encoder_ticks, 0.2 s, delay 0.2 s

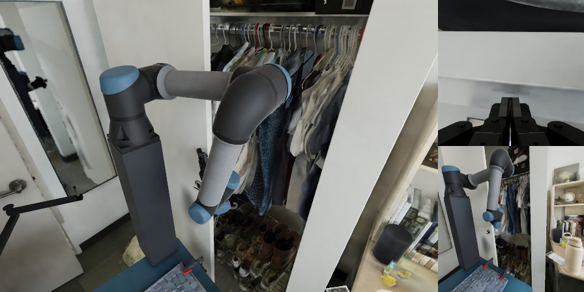R joints -255 -6 112 -83 -57 -103, 279 -14 434, 33 88 33, 12 31 -94, 1. Camera -233 -721 996, 57 64 -52, 75 -67 0
-858,1983,3321,1107,1394,874,1

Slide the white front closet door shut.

-873,1966,3275,1161,1394,879,0
